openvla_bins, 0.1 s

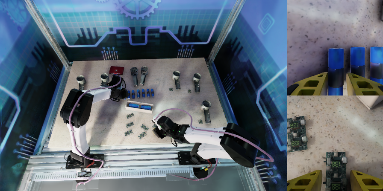R 85 201 924, -41 6 91, 73 -58 36, 35. L -135 0 1046, 25 10 96, 95 -23 -22, 24. Camera 901, 0 -54 -84

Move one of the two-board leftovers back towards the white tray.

128 128 128 128 128 128 44 127 124 120 127 128 128 72
